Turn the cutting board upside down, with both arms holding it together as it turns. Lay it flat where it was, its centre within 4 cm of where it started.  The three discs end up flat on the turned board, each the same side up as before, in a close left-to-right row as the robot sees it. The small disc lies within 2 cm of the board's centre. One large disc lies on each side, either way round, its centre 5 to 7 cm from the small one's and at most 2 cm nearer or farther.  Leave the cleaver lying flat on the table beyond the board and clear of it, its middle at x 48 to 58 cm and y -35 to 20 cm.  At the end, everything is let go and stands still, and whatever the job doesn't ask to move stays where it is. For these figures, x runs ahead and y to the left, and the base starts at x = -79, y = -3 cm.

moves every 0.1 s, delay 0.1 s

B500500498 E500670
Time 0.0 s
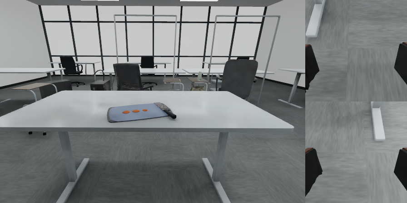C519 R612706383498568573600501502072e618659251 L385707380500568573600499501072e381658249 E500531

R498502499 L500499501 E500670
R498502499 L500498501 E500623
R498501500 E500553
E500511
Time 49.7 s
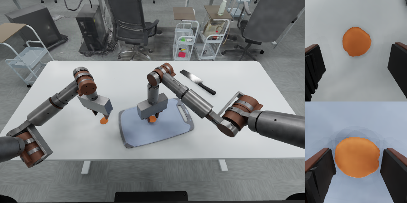C553 R505669350499600500588501548044e570607305 L436664353500600500592500462059e383622305 E500553

R543501495500504500500
R553502494500504500500
R558501494500505500500
R561502494500506500500
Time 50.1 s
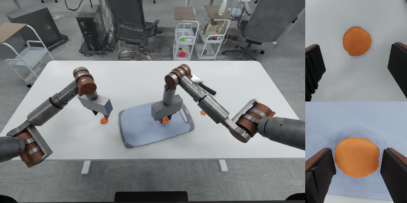C553 R526669347499600500591501542044e587616304 L436664353500600500592500462059e384622305 E500553

R561501494500506500500
R561501493500505499500
R561501493500505499500
R561501493500505500500
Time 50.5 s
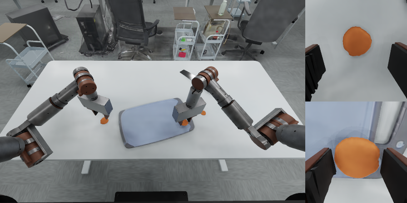C553 R552668344499600500594501535044e609623299 L436664353500600500592500462059e384622305 E500553

R561501494500505500500
R552503494500505499500
R545505495500505499500
R528510497500503500500
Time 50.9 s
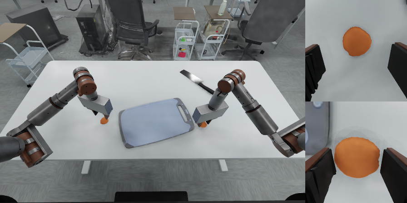C553 R575669341499600500596501528044e627626294 L436664353500600500592500462059e384622305 E500553

R515514498
R506511498
R501509499
R500506499
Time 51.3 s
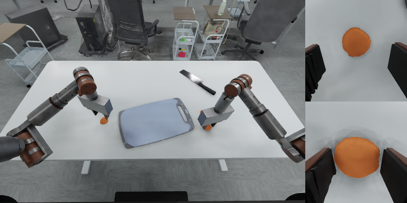C553 R578674340499600500596501527044e632627290 L436664353500600500592500462059e384622305 E500553

R501504499
R500502500500501500516
R500500500500501500516
hold
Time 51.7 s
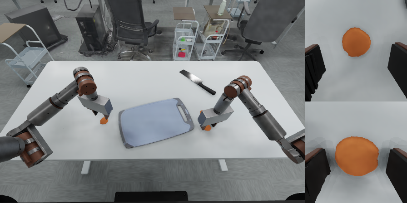C553 R578675340499600500596501527060e632627290 L436664353500600500592500462059e384622305 E500553

hold
hold
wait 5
R500494500 L507500497500496499512
R500488500 L513501495500492499512
